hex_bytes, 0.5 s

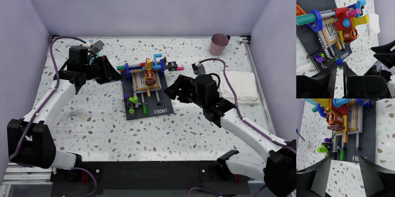R 101 780 465, -51 46 73, 79 58 19, 60. L -120 751 513, 67 53 53, 70 -68 -20, 12. Camera 949, 0 88 48, 100 0 0

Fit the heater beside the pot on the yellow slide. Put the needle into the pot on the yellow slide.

9B1814801A41633B4E4B78B894891C89AA04C27FFF
